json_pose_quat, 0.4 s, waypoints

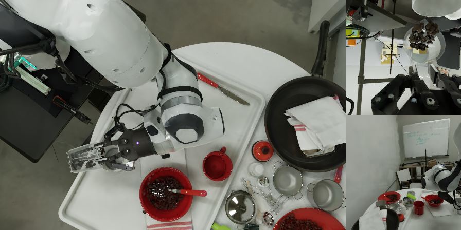R 362 -168 214, -65 -71 -26, 75 -66 -9, 26. Camera 561 -108 1120, -10 15 -98, 82 57 0
{"arm": {"position": [0.362, -0.168, 0.214], "rotation": [0.219, 0.712, 0.350, -0.567], "gripper": 0.026}}

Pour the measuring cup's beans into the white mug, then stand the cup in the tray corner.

{"arm": {"position": [0.382, -0.160, 0.202], "rotation": [0.240, 0.662, 0.339, -0.624], "gripper": 0.000}}
